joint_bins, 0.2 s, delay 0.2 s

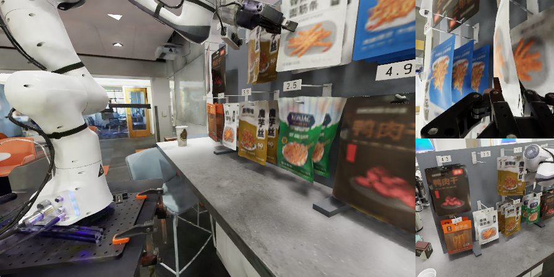R joints -10 -16 13 -122 -63 145 80, 639 -33 506, 72 -51 -47, 58 82 0, 21. Camera 316 -531 291, 13 97 -19, 99 -14 -3

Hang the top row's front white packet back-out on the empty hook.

128 128 128 128 128 128 128 43
